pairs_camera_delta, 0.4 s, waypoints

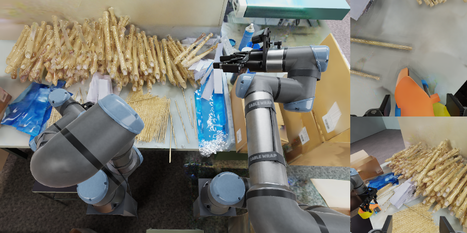R 159 -200 753, -83 -11 55, 52 -53 67, 63. L -453 79 1056, -2 50 87, 60 70 -39, 74. Camera 1016, 2 -50 -87

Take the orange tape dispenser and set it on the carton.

R: position x=+0 y=+0 z=+0 rotation rx=+0.0 ry=+0.0 rz=-0.1 grip=+1 | L: position x=+1 y=+0 z=+2 grip=-53
